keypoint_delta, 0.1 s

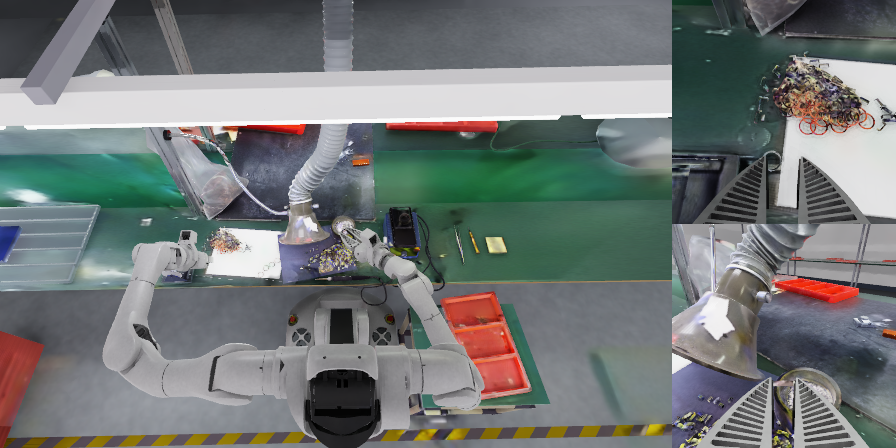R 14 1205 686, -57 41 71, 78 0 63, 22. L -529 1269 604, 0 92 39, 100 0 1, 32. Camera 1306, -1 86 52, 100 2 0

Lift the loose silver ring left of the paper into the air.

R491512537516495519513495508 L488491513497502500488501494
